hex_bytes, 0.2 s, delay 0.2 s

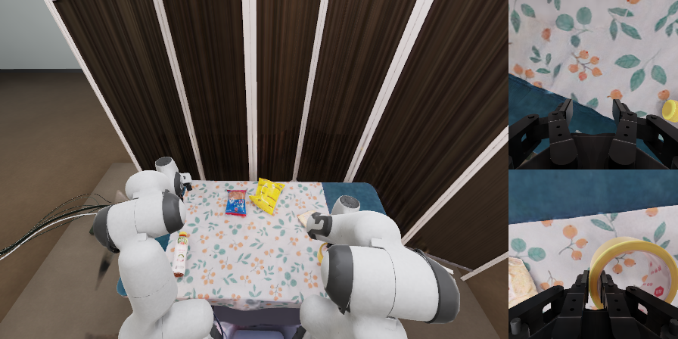R 337 980 483, 0 100 0, -14 0 -99, 12. L -413 977 731, -2 100 8, 37 8 -93, 48. Camera 1104, -1 71 71, 100 1 0

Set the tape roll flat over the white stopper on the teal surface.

A7469782080D8037F4FFEA346AD8188517E9BDE6F9
